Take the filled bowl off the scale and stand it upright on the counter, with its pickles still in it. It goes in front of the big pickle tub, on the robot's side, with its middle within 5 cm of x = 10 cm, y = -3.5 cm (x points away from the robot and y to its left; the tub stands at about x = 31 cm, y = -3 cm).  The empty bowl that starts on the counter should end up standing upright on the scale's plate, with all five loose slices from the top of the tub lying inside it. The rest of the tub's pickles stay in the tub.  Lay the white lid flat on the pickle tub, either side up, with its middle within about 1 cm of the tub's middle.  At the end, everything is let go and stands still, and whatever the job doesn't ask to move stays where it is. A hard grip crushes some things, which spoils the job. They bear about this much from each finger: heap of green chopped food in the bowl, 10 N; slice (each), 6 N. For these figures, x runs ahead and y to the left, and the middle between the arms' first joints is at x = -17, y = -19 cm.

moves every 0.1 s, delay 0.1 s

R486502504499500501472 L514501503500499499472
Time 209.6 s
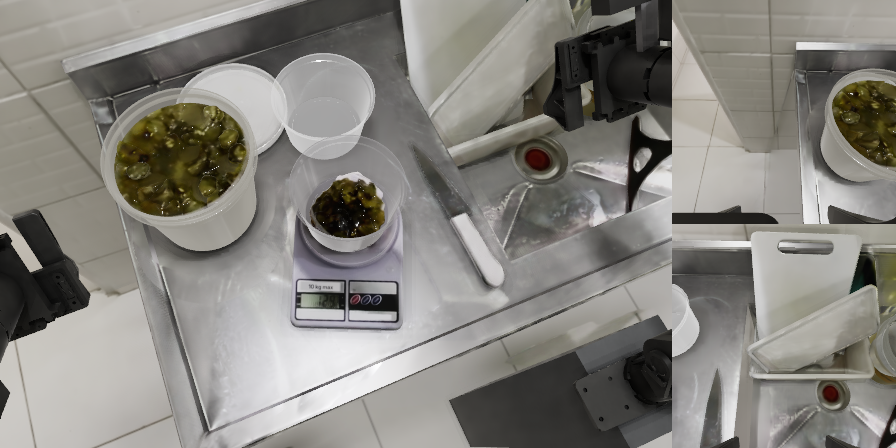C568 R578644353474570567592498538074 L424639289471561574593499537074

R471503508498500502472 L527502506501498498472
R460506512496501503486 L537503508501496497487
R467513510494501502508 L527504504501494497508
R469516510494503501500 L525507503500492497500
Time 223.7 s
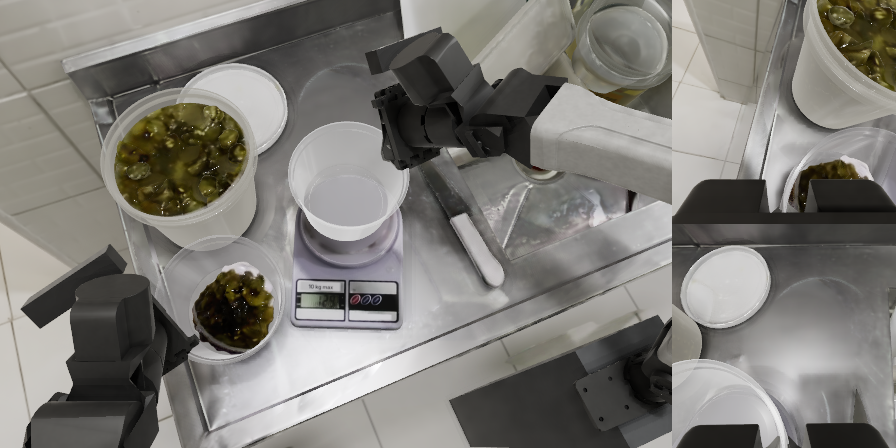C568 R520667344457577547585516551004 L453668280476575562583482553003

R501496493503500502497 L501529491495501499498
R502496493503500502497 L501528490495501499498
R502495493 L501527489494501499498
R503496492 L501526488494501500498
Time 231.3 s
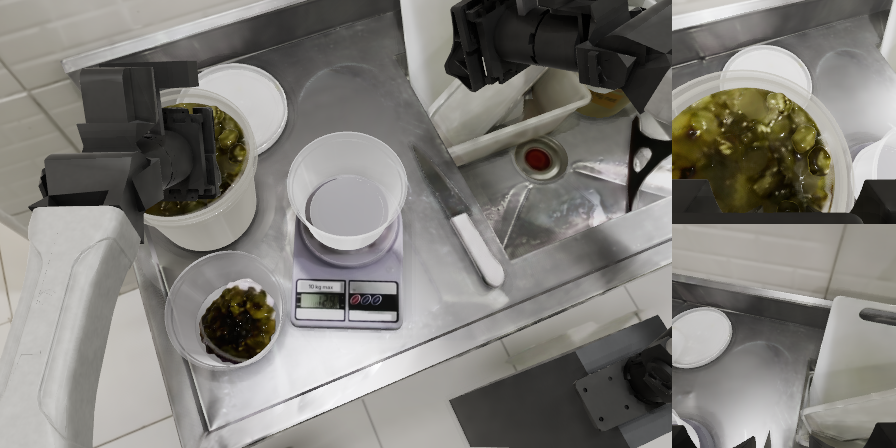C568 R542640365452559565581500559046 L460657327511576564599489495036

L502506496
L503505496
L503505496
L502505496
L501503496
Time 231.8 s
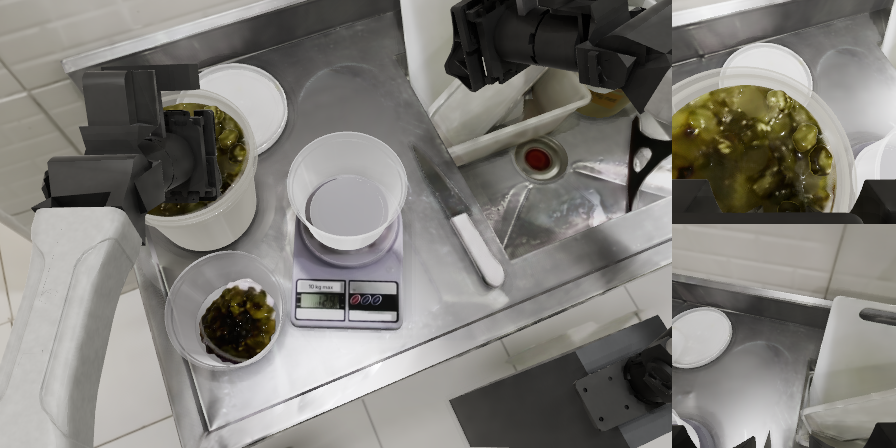C568 R542640365452559565581500559046 L460658327511576564599489495036

L501502496
L501501496
L500500496
L500500497
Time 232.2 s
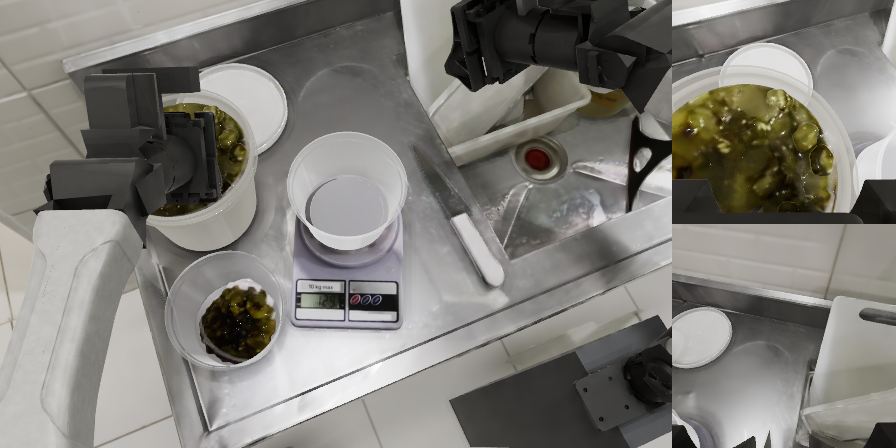C568 R542640365452559565581500559046 L460659327511575565599489495036

L500500497
L500500498
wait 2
L500501499
hold
L500501499499499500481
L500501499499499500481
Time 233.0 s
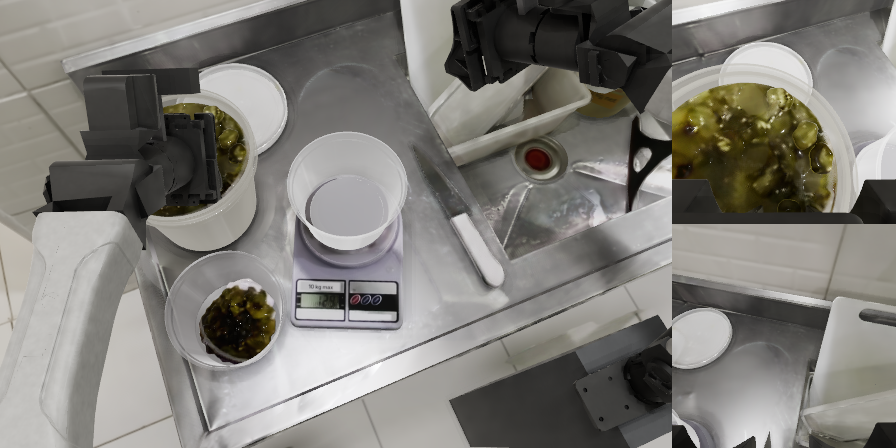C568 R542640365452559565581500559046 L460659327510576565599490496030

L502501500499500499493
L503502501
L503502502
L503502502
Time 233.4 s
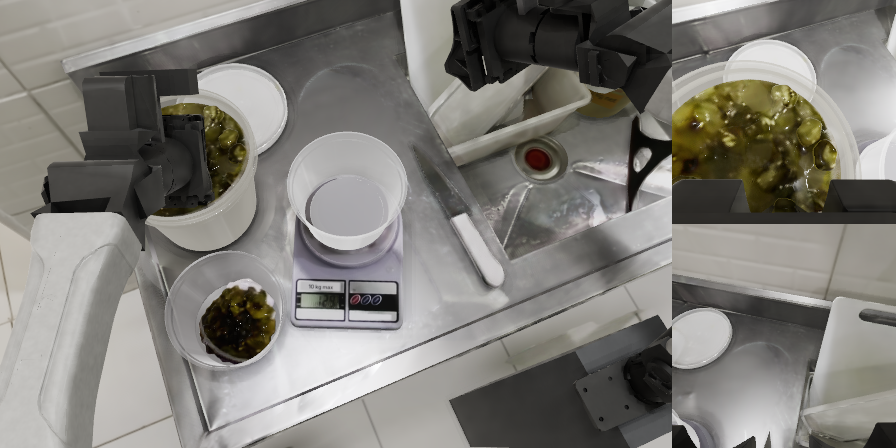C568 R542640365452559565581500559046 L459659326509576564599490497017

L502501502
L499496506
L495491511
L494481513502501500500
L493472516505500501500
L497463510508500501500
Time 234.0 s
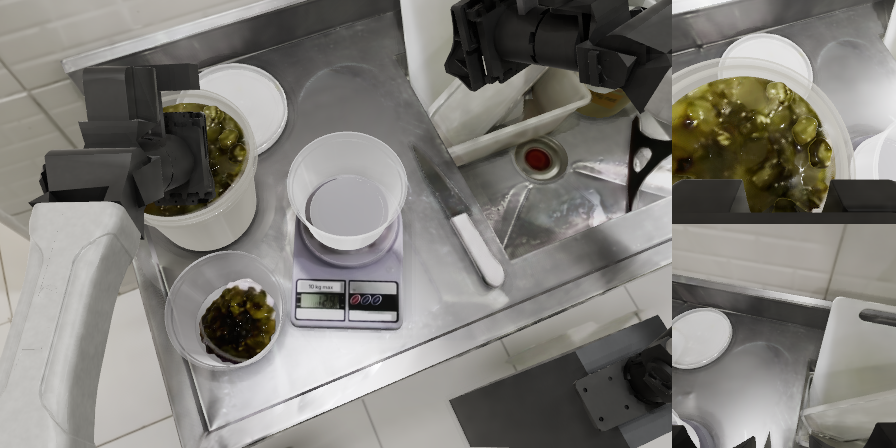C568 R542640365452559565581500559046 L460658325512579561599488496017

L500458505509499501500
L501466499507499501500
L501467498508499501500
L502466498509499502500
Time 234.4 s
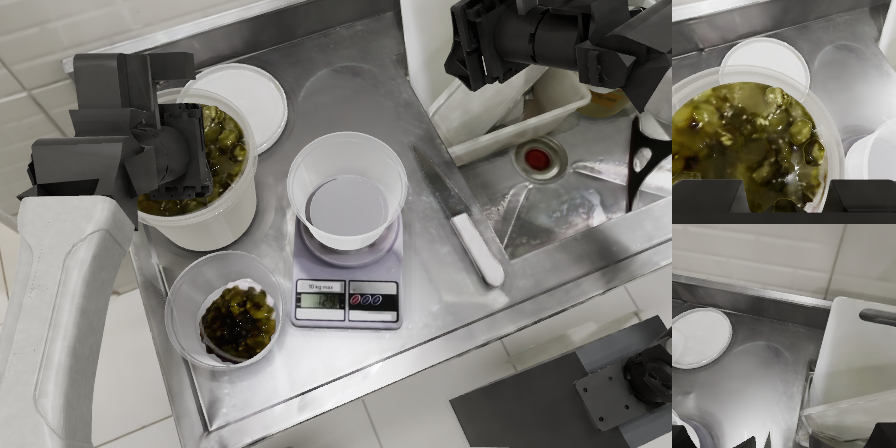C568 R542640365452559565581500559046 L461654325512579560599488497017

L503465497509499502500
L503469496508499502500
L501473496507499502500
L500476495506498502500
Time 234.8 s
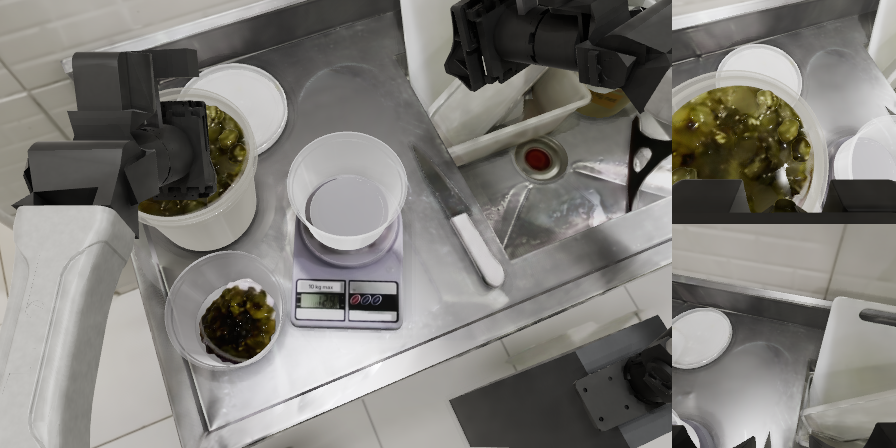C568 R542640365452559565581500559046 L463650324513577563599487495017

L499478496506498502500
L498480498506498502500
L496483499505498503500
L495485499504498503500
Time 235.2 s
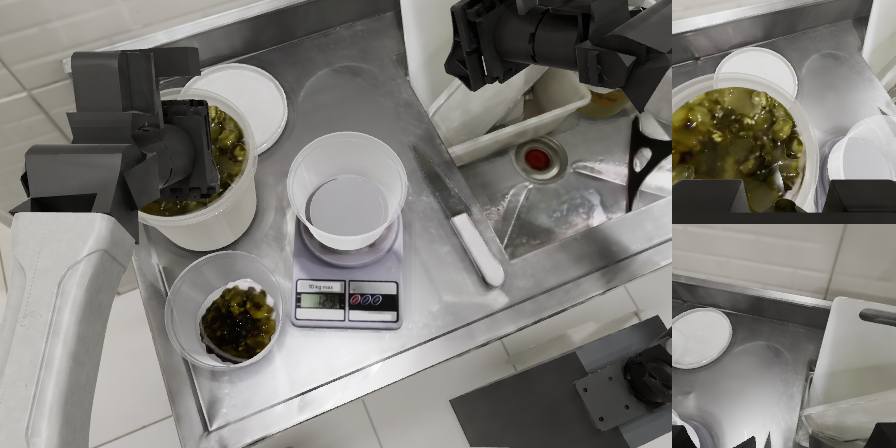C568 R542640365452559565581500559046 L464648323513576563599487495017

L495485500504498503500
L496486500505499502500
L497488501504499502500
L498492501503500501500
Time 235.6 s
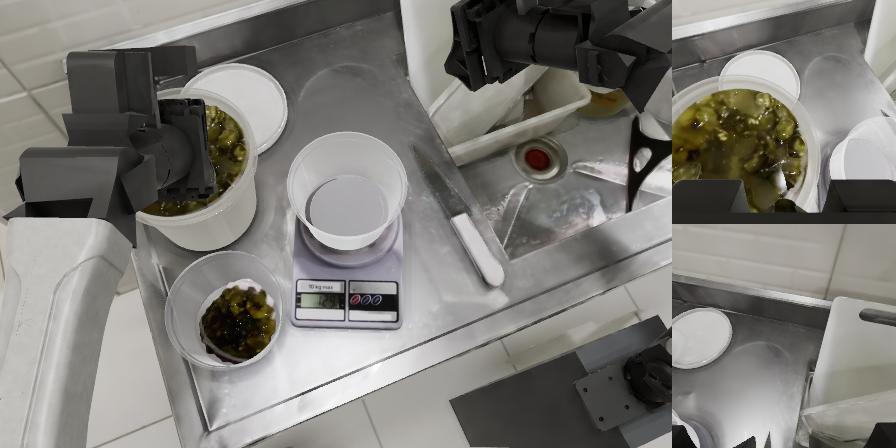C568 R542640365452559565581500559046 L463645322511575565599488496017

L499498502
L500500503
L500500503
L500501503
L500501502
